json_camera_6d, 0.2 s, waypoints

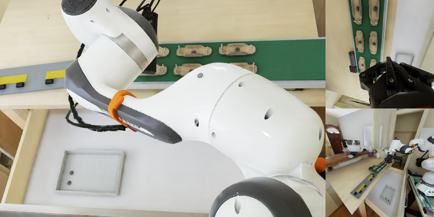R -90 -79 923, 14 30 94, -3 95 -30, 1. Camera 848, -17 -49 -85
{"arm": {"position": [-0.090, -0.079, 0.923], "rotation": [0.989, -0.018, -0.145, -0.027, 0.954, -0.300], "gripper": 0.001}}

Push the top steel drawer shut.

{"arm": {"position": [-0.172, -0.036, 0.922], "rotation": [0.981, -0.007, -0.196, -0.034, 0.978, -0.207], "gripper": 0.000}}
